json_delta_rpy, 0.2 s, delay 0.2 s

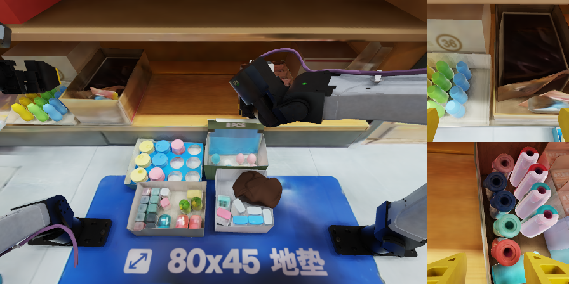R 322 -93 217, 85 1 -52, 5 -100 6, 41. L 274 450 314, 84 2 -54, 3 -100 1, 93. Camera -99 13 559, 61 2 -79, 3 -100 0

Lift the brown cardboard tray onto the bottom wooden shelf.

{"right": {"position": {"x": -6.1, "y": 6.4, "z": 18.1}, "rotation": {"roll": 1.1, "pitch": -0.4, "yaw": 1.4}, "grip": 1.00}}
